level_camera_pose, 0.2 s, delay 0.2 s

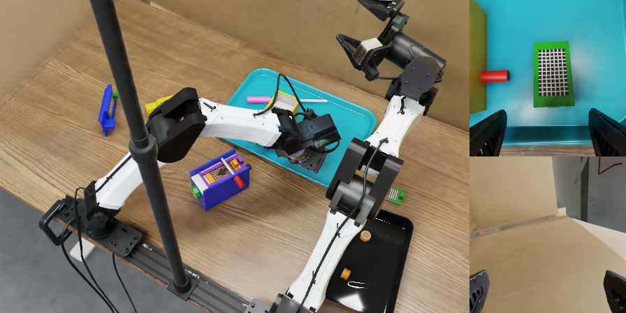R 229 618 749, -79 -18 59, 24 -97 3, 90. L 175 999 688, 26 85 46, 86 1 -51, 68. Camera 1067, -1 83 56, 100 1 0
R557655437421482559524403503090 L544750422526585546586501449068

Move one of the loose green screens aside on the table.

L545750423528584547586501448068
